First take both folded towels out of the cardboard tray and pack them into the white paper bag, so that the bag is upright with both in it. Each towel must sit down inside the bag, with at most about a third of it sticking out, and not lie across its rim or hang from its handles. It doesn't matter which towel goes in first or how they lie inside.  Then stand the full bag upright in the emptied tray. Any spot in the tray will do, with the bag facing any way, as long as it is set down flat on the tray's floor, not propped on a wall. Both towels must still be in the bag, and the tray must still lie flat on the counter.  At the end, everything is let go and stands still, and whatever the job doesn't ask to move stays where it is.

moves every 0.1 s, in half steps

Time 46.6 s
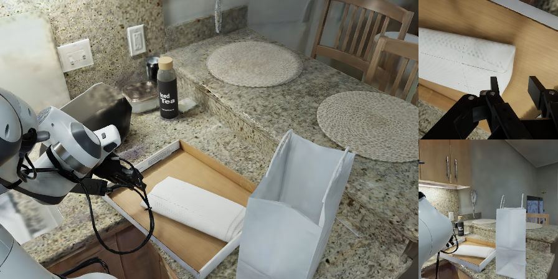C539 R454703446550584521419537546040e418577340

R522556518500494496500
R516546518500494498500
R512536519502494498500
R508526521502494500500
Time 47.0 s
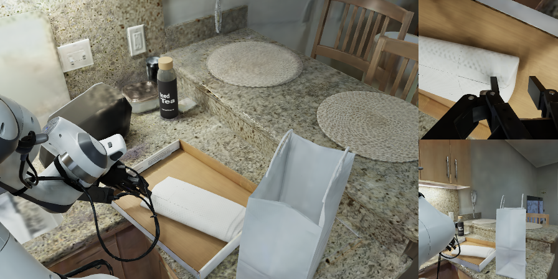C539 R457710447551584519420538546040e415581344

R506522519502494500500
R504520518502494500500
R504518516504494500500
R504520516504494500500
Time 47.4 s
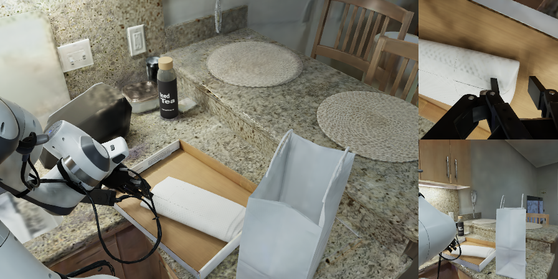C539 R458713447551584519420539546040e414583347

R504514516504494500500
R503510514502494500460
R501504514502494500460
R499502514504492502463
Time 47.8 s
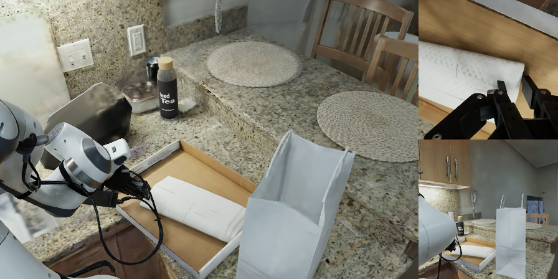C539 R459714448552583519420539546021e413585348

R497502512504492502474
R497504510502494502484
R499504506502496500491
R500504502500496500491
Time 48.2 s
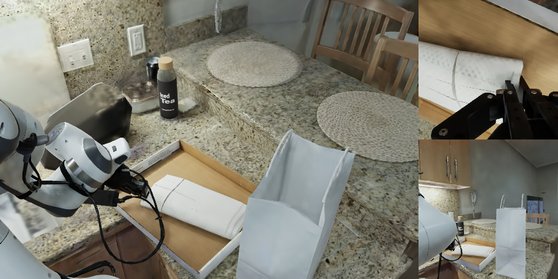C539 R458714449551583521419538545009e413585348

R500502502500498500491
R500502500
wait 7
R500484498502500502491
R500468496
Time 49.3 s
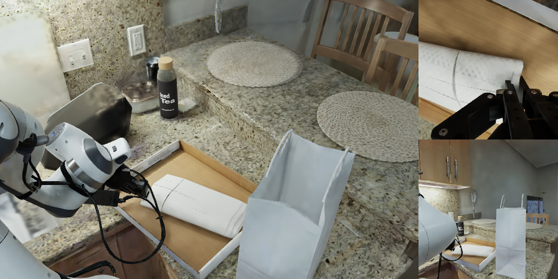C539 R458714450551583522419538544009e413584347

R505426494505500509491
R505384492505500513491
R510350483506500521491
R513338469503500526491
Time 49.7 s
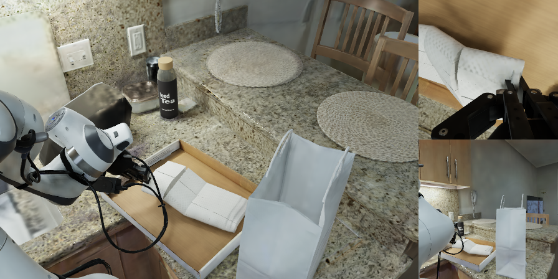C539 R461699453548583528418532547009e418578341

R518352456502498526491
R519402444496498526491
R518442437492500525491
R518466439490500523491
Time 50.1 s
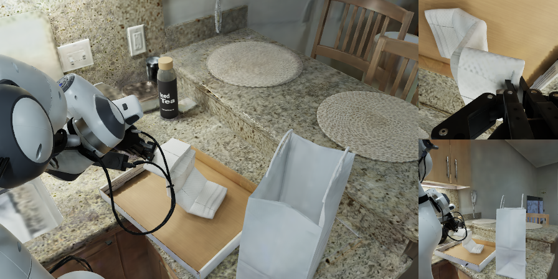C539 R464679451541585532415523548009e433567328

R532444441490500521491e519480427
R546416442492500519491
R564392438494500516491
R575382433497502512491
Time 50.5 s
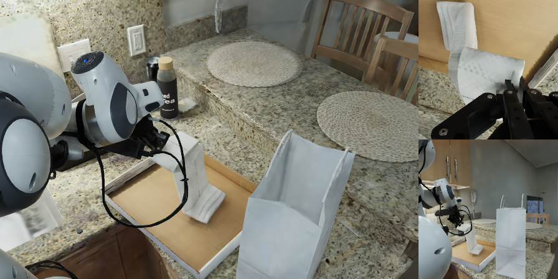C539 R472665446528590532412510547009e436564317

R586392420497502512491
R593406412495500514491
R599422407495500514491
R601436405493500513491
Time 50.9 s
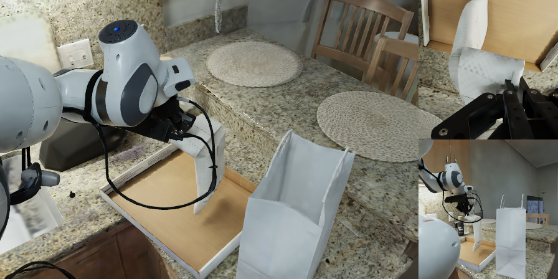C539 R486648439524590535412505548009e432564306

R589456414493498511491
R576470423491498511491
R559482433491498511491
R552472437491498511491
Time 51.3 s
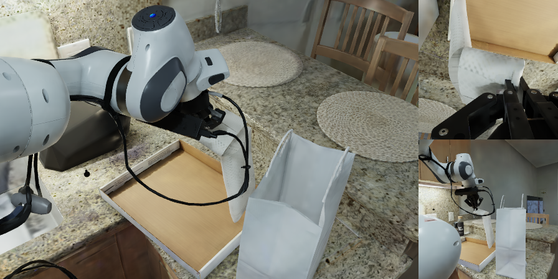C539 R502638429522590537412501548009e432565300

R548460438491498509491
R532434441489498509491
R515416443489498509491
R498402442489500507491
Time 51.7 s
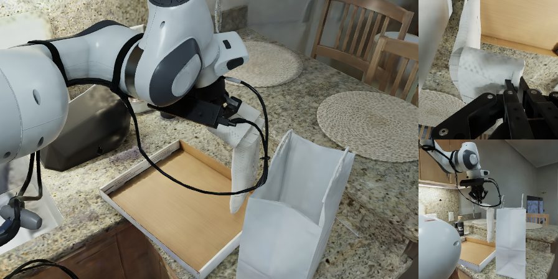C539 R508625423521590537412500548009e430565297

R490394439489500507491
R487392430487500505491
R489392423487502505491
R492394413487502505491
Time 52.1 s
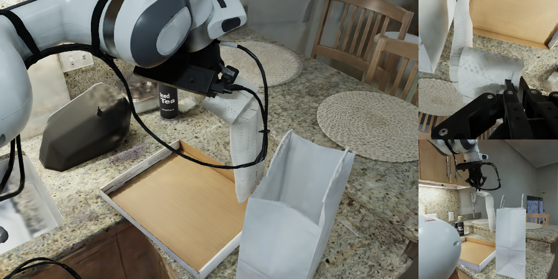C539 R504604416520590538412500548009e427567292

R497396405485502505491
R500396398485504505491
R502396394486504503491
R504396392486506503491
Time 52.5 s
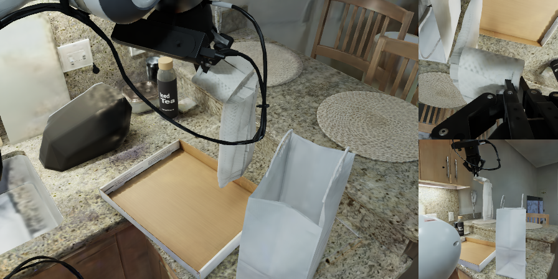C539 R501584405520590539412499547009e424569287

R506396390484506502491
R510394390484506502491
R512394393484506502491
R518400393484508502491
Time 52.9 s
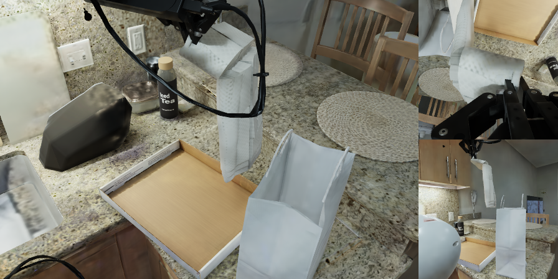C539 R497565391521590539412500547009e423570285

R522406396484508502491
R534432399482508502491
R544454402482508502491
R559484405480510500491
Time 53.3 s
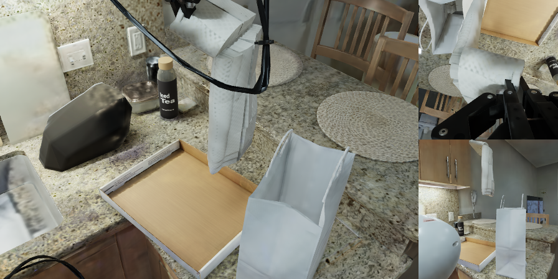C539 R496551378523590538412502547009e424570285

R571502406480510498491
R583514406478510498491
R590520404478508496491
R574522423482508500491
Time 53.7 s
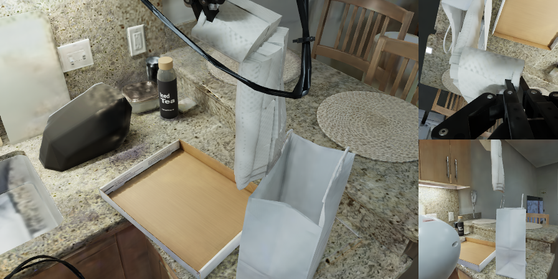C539 R504548368527590535412508547009e425570285

R577522425482508500491
R584522424482508500491
R577524433482508500491
R583524434484510500491
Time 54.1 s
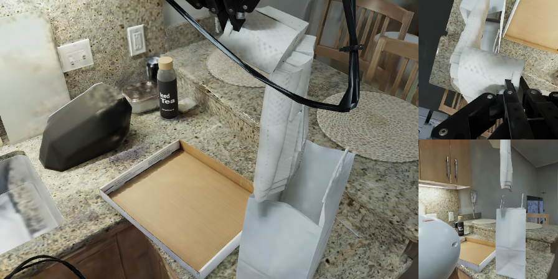C539 R511548360530590533413511547009e426570284

R586522440484510500491
R581522448486510501491
R581520453488508503491
R576520457488508503491
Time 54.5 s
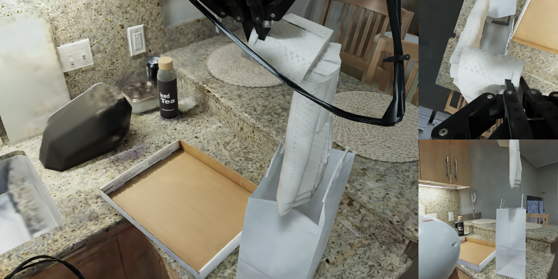C539 R518549355531590532413513547009e427569284

R572520461488508503491
R564520466488508503491
R557520467488508503491
R553520469487508505491
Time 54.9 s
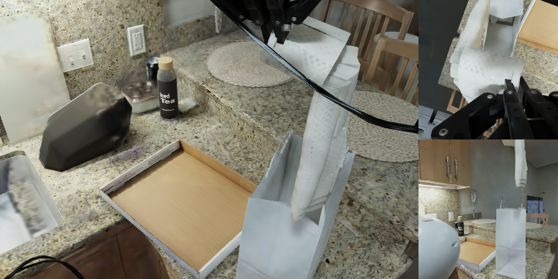C539 R522549353531590532413514547009e429569284

R553522469487510505491
R553522469487510505491
R549522471487510505491
R549522473487508505491
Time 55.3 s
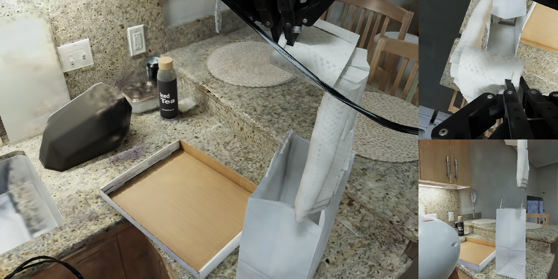C539 R524548351531590532413514547009e430568285

R547522472488508503491
R545522474488508503491
R540522476487508505491
R538522478487510505491
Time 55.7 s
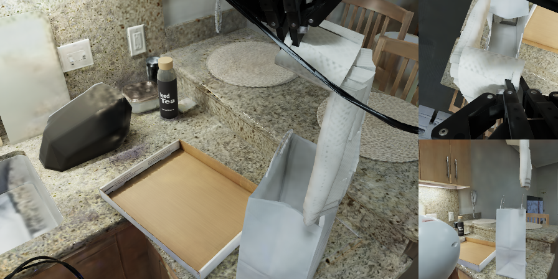C539 R526548351531590532413514547009e430568285

R536524477487510505491
R536524477487510505491e524492504
R536524477487510505491
R528522485491506505491
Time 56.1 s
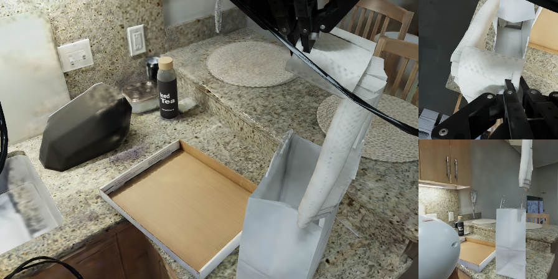C539 R529550348532590528414516549009e431567285

R515514493493504505491
R502506496
R494500497
R490498497
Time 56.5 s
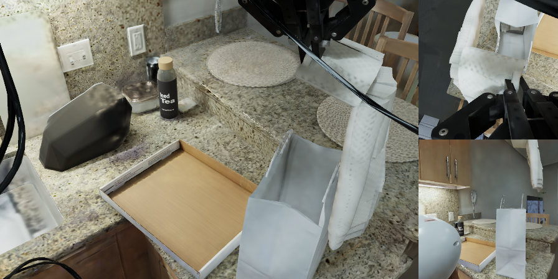C539 R531551348531592525414516549009e434567286

R492498497
R494500499
hold
hold
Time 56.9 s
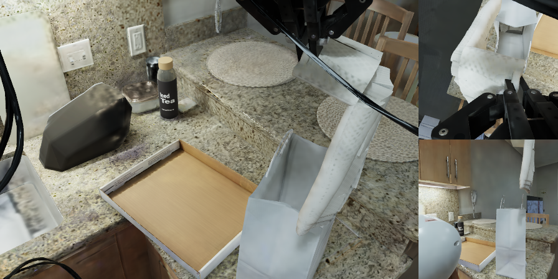C539 R530551348531592525415515550009e434567286

hold
hold
hold
hold
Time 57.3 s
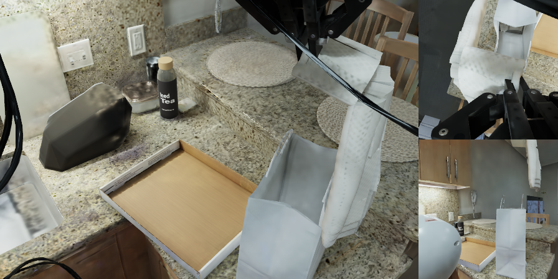C539 R530551348531592525415515550009e434567286

hold
hold
hold
hold
